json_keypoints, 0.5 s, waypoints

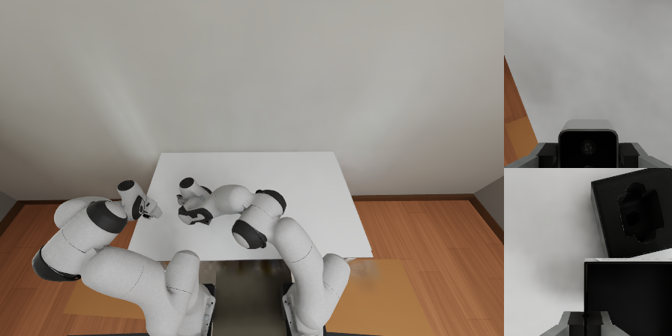R 432 296 87, -1 1 -100, -33 -94 -1, 2. L 405 564 108, 0 4 -100, -34 -94 -4, 42. Camera -104 16 1154, 62 -3 -78, -2 -100 2
{"right": {"points": [432.4, 295.0, 206.5, 435.1, 306.4, 86.6, 427.9, 285.6, 86.5]}, "left": {"points": [405.2, 558.8, 227.9, 394.2, 534.8, 106.9, 415.4, 592.6, 109.2]}}

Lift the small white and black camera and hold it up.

{"right": {"points": [432.4, 347.1, 179.7, 436.5, 357.0, 59.7, 429.0, 337.1, 59.7]}, "left": {"points": [408.4, 579.1, 223.8, 398.0, 551.7, 103.9, 418.5, 606.1, 103.8]}}
